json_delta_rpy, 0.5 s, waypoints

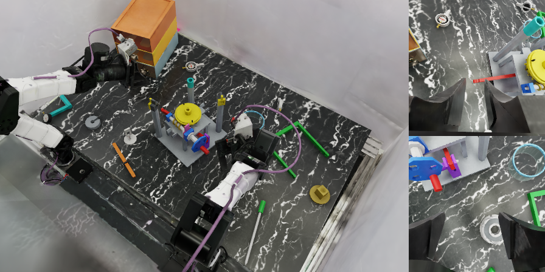R 327 -181 138, 42 69 -58, 85 -53 -1, 88. L 358 228 174, 84 -38 -38, -29 -92 27, 30. Camera -167 -423 1105, 42 31 -85, 60 -80 1

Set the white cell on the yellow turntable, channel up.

{"right": {"position": {"x": 5.9, "y": -60.5, "z": -38.7}, "rotation": {"roll": 4.0, "pitch": -3.4, "yaw": 2.9}}, "left": {"position": {"x": 0.0, "y": 0.0, "z": -0.1}}}
